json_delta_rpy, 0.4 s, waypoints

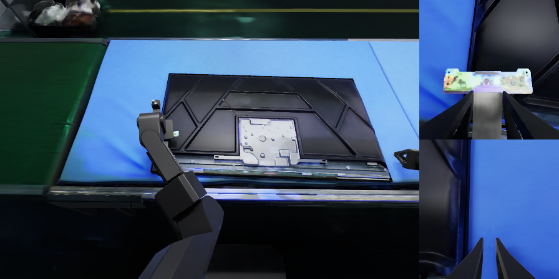R 480 -619 76, 63 2 -78, -6 -99 -8, 15. L 521 279 128, 26 3 -97, 12 -99 0, 37. Camera 141 98 806, 48 1 -88, 1 -100 0

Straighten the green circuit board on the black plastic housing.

{"right": {"position": {"x": 0.0, "y": 10.7, "z": -24.9}, "rotation": {"roll": 1.5, "pitch": 1.0, "yaw": -0.5}}, "left": {"rotation": {"roll": -0.1, "pitch": 0.0, "yaw": 0.0}, "grip": 0.35}}
